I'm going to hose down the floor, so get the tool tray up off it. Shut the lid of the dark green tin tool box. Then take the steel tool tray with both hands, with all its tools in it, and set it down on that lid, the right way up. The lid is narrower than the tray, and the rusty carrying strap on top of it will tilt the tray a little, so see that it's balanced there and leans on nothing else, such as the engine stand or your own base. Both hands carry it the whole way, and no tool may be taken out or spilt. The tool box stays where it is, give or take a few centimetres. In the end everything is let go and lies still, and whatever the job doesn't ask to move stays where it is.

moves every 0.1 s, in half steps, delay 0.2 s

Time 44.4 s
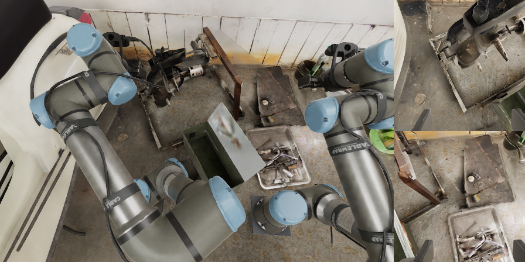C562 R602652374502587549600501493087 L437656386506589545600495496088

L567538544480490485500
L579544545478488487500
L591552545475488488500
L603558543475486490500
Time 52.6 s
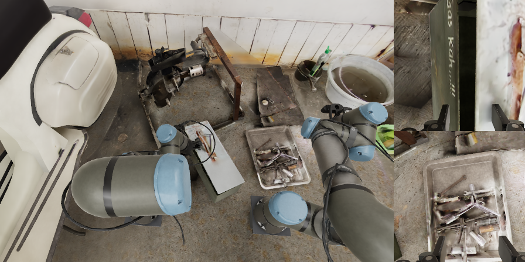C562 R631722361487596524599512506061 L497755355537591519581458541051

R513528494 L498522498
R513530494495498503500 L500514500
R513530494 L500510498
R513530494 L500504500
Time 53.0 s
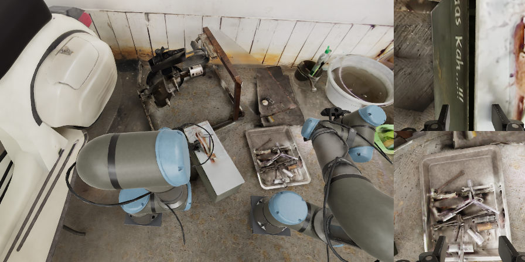C562 R634727360486597522599513506061 L497760355538591519581458541051

R513528496498500502500
R511530493496498501495 L498492500
R513530494496498501495 L496484497
R513528494498498500494 L498474500500502500500
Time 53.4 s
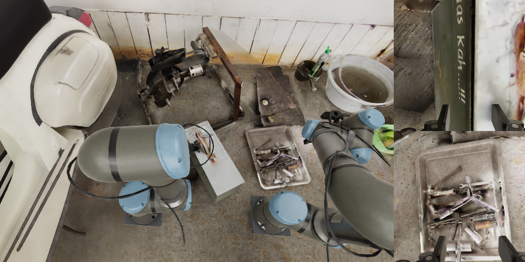C562 R636732359484597520599515507061 L497760355538591519581458541051

R513530492498498502500 L500470502498504502500
R513530494 L503468505
R513530494496498501500 L504468503498506502500
R513530494 L510472503
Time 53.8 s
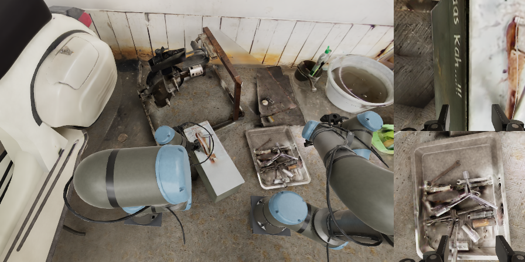C562 R638738358483597518598515508055 L497756354538591517582459540051

R513530494496498501500 L515472506498506502500
R515530494 L521476507497506504500
R513530494496498501500 L521474507497506504500
R513528496 L522476505498506502500
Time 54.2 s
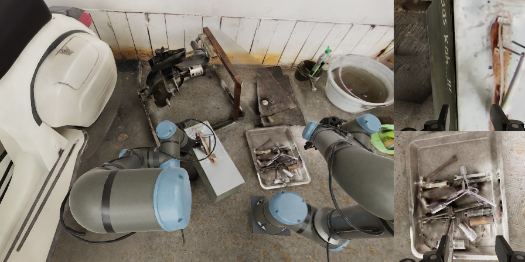C562 R640743356483597515598516509055 L499751355537592515583460538051

R513528494496498501500 L522476505
R515528494498500502493 L523480507500504502494
R513530494496498501493 L527486510500504502494
R513528496498498502494 L529490510498506502494
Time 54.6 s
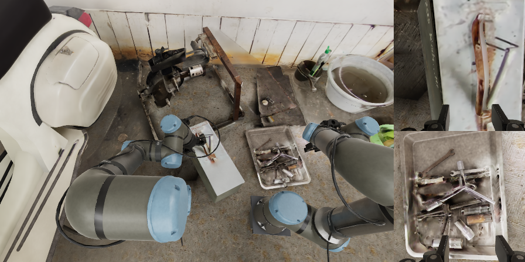C562 R642748356482597514598517509055 L502747356537592512585462536051

R513528494 L529490508
R515528494498500502500 L529490508498504502500
R513528496 L529490508
R513530494496498501500 L529494510498504502495
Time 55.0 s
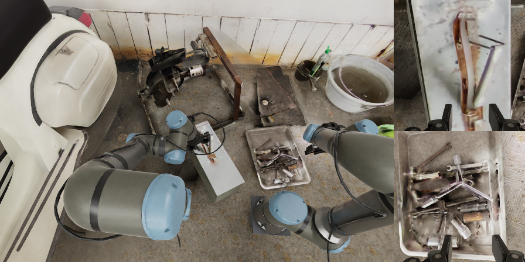C562 R645754354480597511598518510048 L508745358536593510586463534045

R515528494 L529494508498504502495
R515530494496498501500 L531496510498504502495
R515528496 L531496508
R515530496496498501500 L531498510500502502500
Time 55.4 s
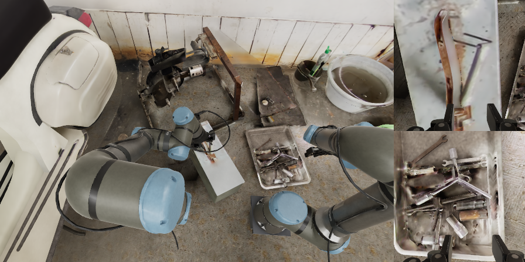C562 R647759353479597509597520511048 L513743359535593508588464532040

R515528494 L529498508500504502500
R515528494496498501494 L531498510
R513528494498498502494 L529500508498504500500
R513530496496498501495 L531500510
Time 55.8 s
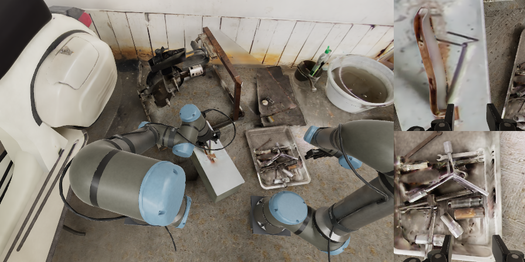C562 R649765352478597507597521511048 L519743361534594507589465531040

R513530494 L531500510
R515530494496498499500 L533500511498502502500
R515528494 L531500510
R515528496498498502500 L529502508
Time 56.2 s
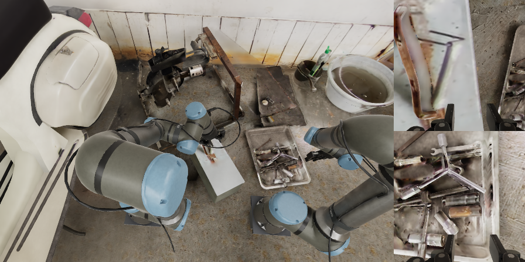C562 R651770351478597504597522512043 L525743362535594505589465530040

R515528494498500502500 L529502508500502500500
R515530494496498501500 L531502510
R513528494 L529502510500504500500
R513526496498498502500 L527502508
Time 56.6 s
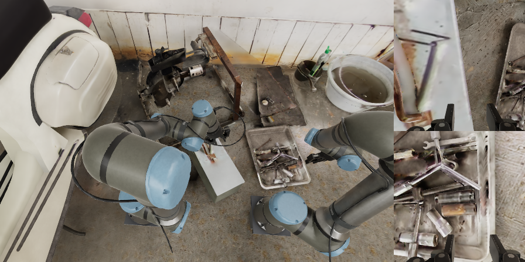C562 R654775350477597502597523513043 L530743364534594504590466529040

R511524495 L523502507500502502500
R510520497498500502500 L521502507
R508518497498500502494 L519502507498502502500
R508516497498498500494 L518502504
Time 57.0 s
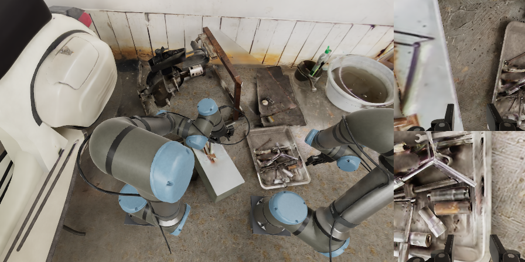C562 R656780349476597501596524513043 L535744365534594503590467528040

R509516495498498500494 L518502504
R508514497 L516502504
R506514497 L513502506
R506512497 L511502506
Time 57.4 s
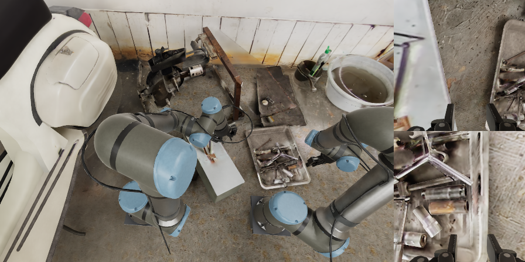C562 R657783349476597499596524514037 L538744366533594502591468527040

R506510499498500502500 L512502504
R506510499 L512500504
R504508499 L510500503500502500500
R505508497 L508500503
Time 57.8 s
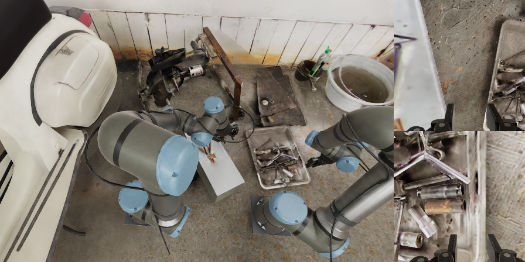C562 R658785348475597498596525514037 L540745367533594502591468527040

R504506499 L506502503
R504508499 L506502501
R504506499 L508502503
R504506499 L508500503
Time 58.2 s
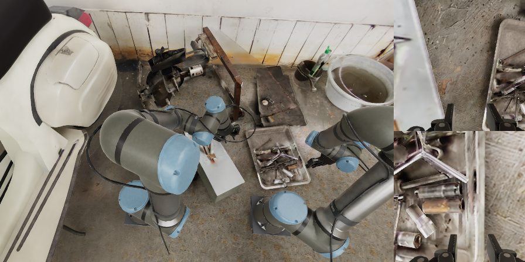C562 R658786348475597498596525514037 L542745367533594502591468526040

R504504499498498500500 L506500503
R504506499 L506500503
R504506499 L506500501
R502506500 L506500503
